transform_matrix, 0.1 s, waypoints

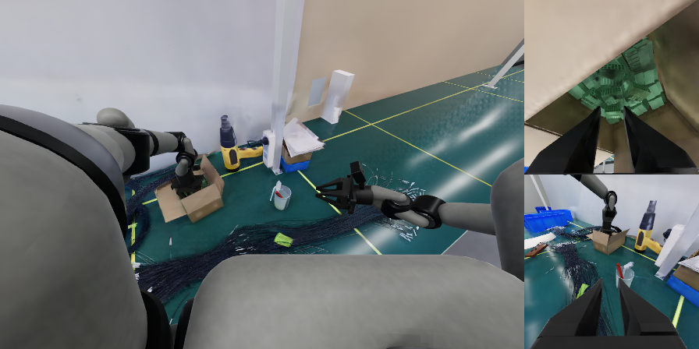R 381 -119 186, 26 94 -22, 96 -26 0, 25. L 457 330 46, -18 -4 -98, 7 -100 3, 34. Base. Camera 63 58 592, 69 0 -72, 0 -100 0
right matrix: 0.054 0.965 0.257 0.381 0.212 -0.263 0.941 -0.119 0.976 0.004 -0.218 0.186; gripper: 0.025
left matrix: 0.982 0.065 -0.176 0.457 0.059 -0.997 -0.041 0.330 -0.179 0.030 -0.983 0.046; gripper: 0.034
base: 0.000 0.000 0.000

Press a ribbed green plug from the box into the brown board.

right matrix: 0.054 0.963 0.262 0.382 0.213 -0.268 0.940 -0.120 0.975 0.005 -0.220 0.185; gripper: 0.026
left matrix: 0.983 0.065 -0.171 0.458 0.059 -0.997 -0.042 0.328 -0.173 0.032 -0.984 0.046; gripper: 0.000
base: 0.000 0.000 0.001
